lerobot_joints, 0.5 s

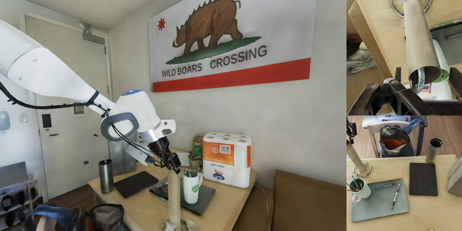R joints -31 11 8 -120 10 158 -22, 633 -257 292, 45 -8 -89, 20 98 1, 70. Camera 230 -623 568, 74 66 -11, 66 -75 -2
{"j1.pos": -30.7, "j2.pos": 11.0, "j3.pos": 8.1, "j4.pos": -120.5, "j5.pos": 10.1, "j6.pos": 158.4, "j7.pos": -22.3, "grip.pos": 79}

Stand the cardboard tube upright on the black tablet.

{"j1.pos": -30.6, "j2.pos": 14.2, "j3.pos": 8.4, "j4.pos": -120.8, "j5.pos": 10.3, "j6.pos": 163.5, "j7.pos": -22.8, "grip.pos": 79}
